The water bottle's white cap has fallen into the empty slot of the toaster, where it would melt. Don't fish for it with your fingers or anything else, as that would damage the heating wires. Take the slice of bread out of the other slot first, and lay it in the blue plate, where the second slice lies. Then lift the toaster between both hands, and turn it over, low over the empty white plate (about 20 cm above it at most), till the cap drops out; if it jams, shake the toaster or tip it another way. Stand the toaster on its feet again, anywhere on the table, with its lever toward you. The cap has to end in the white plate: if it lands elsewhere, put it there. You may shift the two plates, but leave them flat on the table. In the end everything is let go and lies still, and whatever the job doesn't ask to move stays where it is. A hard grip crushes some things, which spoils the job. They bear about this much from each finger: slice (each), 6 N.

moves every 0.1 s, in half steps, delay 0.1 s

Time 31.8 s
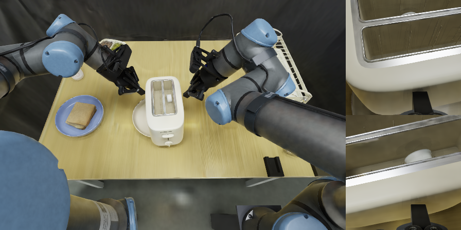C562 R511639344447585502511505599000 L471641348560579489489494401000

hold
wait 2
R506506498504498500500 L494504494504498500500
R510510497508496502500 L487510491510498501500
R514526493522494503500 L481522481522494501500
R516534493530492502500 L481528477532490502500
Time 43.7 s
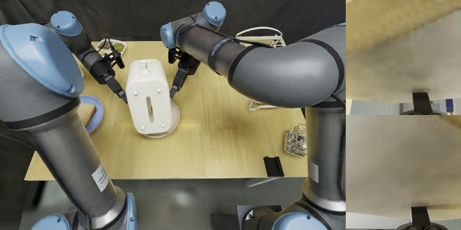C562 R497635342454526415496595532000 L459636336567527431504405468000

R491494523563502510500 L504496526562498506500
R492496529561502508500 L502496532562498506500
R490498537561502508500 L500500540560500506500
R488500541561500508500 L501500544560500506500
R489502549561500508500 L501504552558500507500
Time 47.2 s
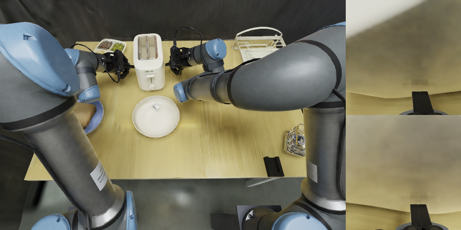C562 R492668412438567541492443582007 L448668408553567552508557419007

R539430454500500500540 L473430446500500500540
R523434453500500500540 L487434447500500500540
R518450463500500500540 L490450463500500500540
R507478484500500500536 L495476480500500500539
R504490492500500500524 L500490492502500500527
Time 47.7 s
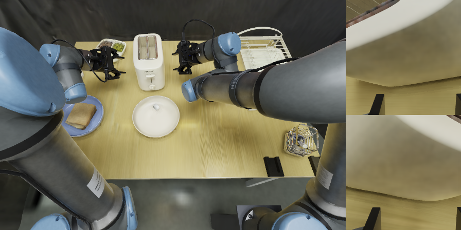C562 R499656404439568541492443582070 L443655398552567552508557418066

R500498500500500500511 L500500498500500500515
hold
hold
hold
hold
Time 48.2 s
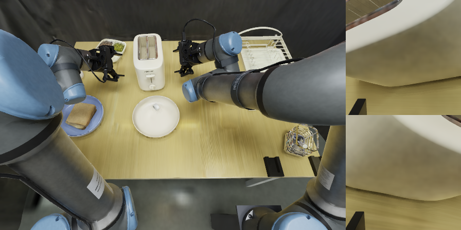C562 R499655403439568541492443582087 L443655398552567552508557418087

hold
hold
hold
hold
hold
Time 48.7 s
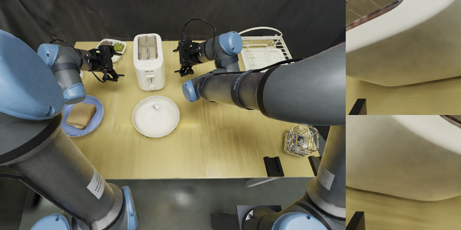C562 R499655403439568541492443582087 L443655398552567552508557418087

hold
hold
hold
hold
hold
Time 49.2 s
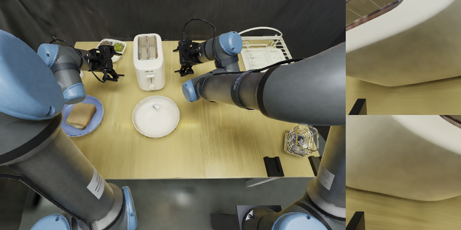C562 R499655403439568541492443582087 L443655398552567552508557418087

done
